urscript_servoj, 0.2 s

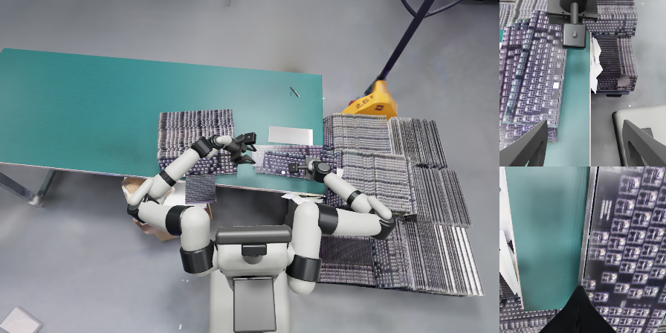R joints -22 71 -37 -122 -20 36 -61, 432 -290 79, 17 0 -98, 98 -6 17, 0. L joints -38 46 -34 -123 25 36 -62, 424 -22 276, -8 -78 -63, -99 11 -1, 56. Camera -192 25 1299, 48 -3 -87, -3 -100 1
servoj([-0.3814, 1.2361, -0.6396, -2.1335, -0.3491, 0.6355, -1.0626]) # right
rq_move(255) # right
servoj([-0.6577, 0.7994, -0.5927, -2.1524, 0.4329, 0.6299, -1.0866]) # left
rq_move(97) # left

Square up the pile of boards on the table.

servoj([-0.3954, 1.2502, -0.6488, -2.1556, -0.3536, 0.6566, -1.0702]) # right
rq_move(254) # right
servoj([-0.6594, 0.8084, -0.5602, -2.1577, 0.4754, 0.6191, -1.1029]) # left
rq_move(89) # left
